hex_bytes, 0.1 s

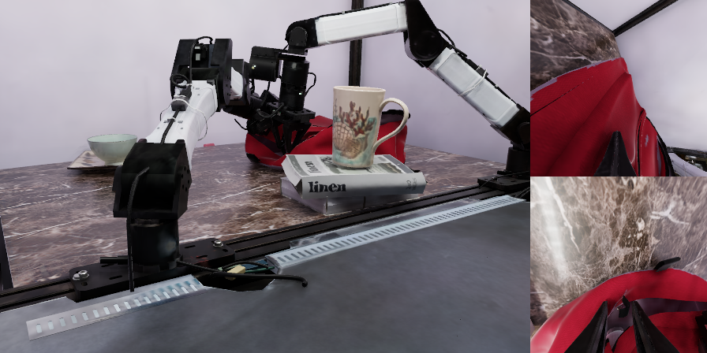R 47 203 1070, -11 98 14, -60 -17 78, 32. L 54 169 1237, 73 33 60, 48 -87 -10, 0. Camera 269, 0 25 97, 100 1 0

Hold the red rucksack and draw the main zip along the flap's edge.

8068067FD7FA806800A4B800800800800800800FFF
